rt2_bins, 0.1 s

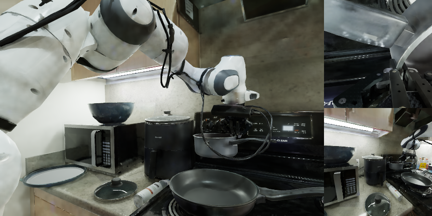R 776 -187 176, 34 3 -94, 9 99 7, 7. Camera -26 -313 318, 85 52 0, 52 -85 -3

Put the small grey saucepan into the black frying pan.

0 118 126 128 128 128 126 255
